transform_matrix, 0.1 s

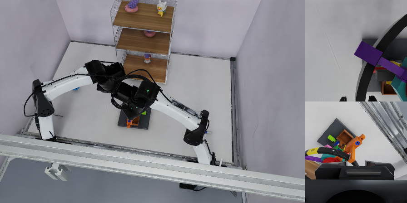R 113 -21 302, 25 28 -93, -73 68 0, 34. L 267 114 226, 38 0 -93, 1 -100 0, 22. Camera -390 -180 1202, 53 7 -84, 15 -99 1
right matrix: -0.632 -0.733 0.253 0.113 -0.678 0.681 0.277 -0.021 -0.375 0.004 -0.927 0.302; gripper: 0.034
left matrix: 0.926 0.007 0.378 0.267 0.006 -1.000 0.004 0.114 0.378 -0.001 -0.926 0.226; gripper: 0.022

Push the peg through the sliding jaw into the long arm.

right matrix: -0.523 -0.802 0.289 0.148 -0.785 0.585 0.203 -0.045 -0.332 -0.121 -0.936 0.290; gripper: 0.035
left matrix: 0.928 0.010 0.371 0.264 0.004 -1.000 0.016 0.117 0.372 -0.013 -0.928 0.227
